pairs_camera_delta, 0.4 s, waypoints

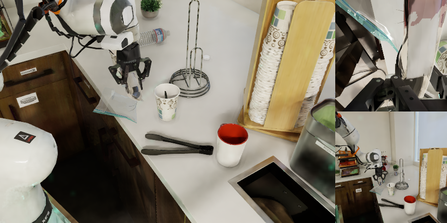R -112 -79 1050, 8 82 57, 93 -27 25, 43. Camera 768, 0 -75 -66

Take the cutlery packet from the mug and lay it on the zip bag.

position x=-18 y=+13 z=+44 rotation rx=+3.0 ry=+0.5 rz=+3.5 grip=-40
